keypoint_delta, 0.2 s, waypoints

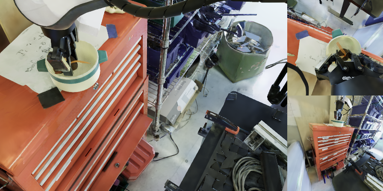R -174 504 466, 1 100 -1, -8 -1 -100, 39. Camera 544, 0 80 60, 100 0 0

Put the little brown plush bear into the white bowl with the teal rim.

R506504498496500462502501539
